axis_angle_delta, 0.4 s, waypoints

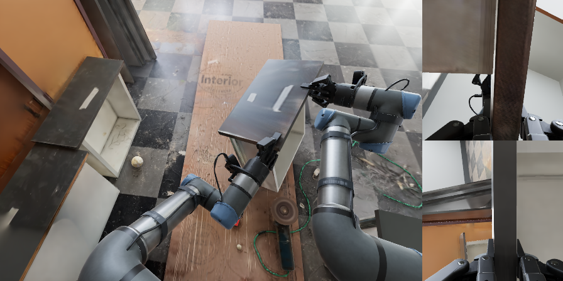R 861 -364 493, 52 76 -39, -17 -36 -92, 21. L 625 -251 492, 85 -52 7, 16 39 91, 27. Camera 256 -72 1091, 49 5 -87, 11 -99 0

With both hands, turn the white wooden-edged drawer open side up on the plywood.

right position: -0.3 -0.2 0.7; rotation: 0.00 -0.95 0.32 0.6; gripper: 0.0
left position: -0.2 -0.5 -0.2; rotation: 0.70 0.07 -0.71 1.0; gripper: 2.6
